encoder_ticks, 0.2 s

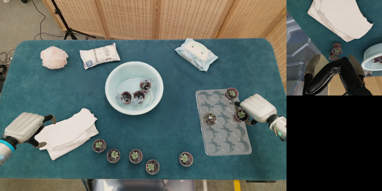R joints 35 -71 -12 -56 -96 58 21, 402 -434 90, -11 23 -97, 90 44 0, 51, tips -20 91 123, -36 132 143, -29 81 87, -42 78 75, -55 82 61. L joints 2 -58 -56 -105 127 3 -29, 359 327 177, -18 -49 -85, 94 -33 0, 69, tips 33 80 127, 49 138 137, 46 76 89, 53 76 66, 69 76 56. Camera 209 -26 859, 37 0 -93, -6 -100 -2
2445,1246,1908,1406,958,2709,2282,51,-20,91,123,-36,132,143,-29,81,87,-42,78,75,-55,82,61,2068,1386,1408,850,3491,2079,1713,69,33,80,127,49,138,137,46,76,89,53,76,66,69,76,56

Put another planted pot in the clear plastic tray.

2434,1206,1908,1450,957,2714,2286,39,-20,91,123,-36,132,143,-29,81,87,-42,78,75,-55,82,61,2068,1386,1408,850,3491,2079,1713,74,33,81,127,49,138,137,46,76,89,53,76,66,69,76,56
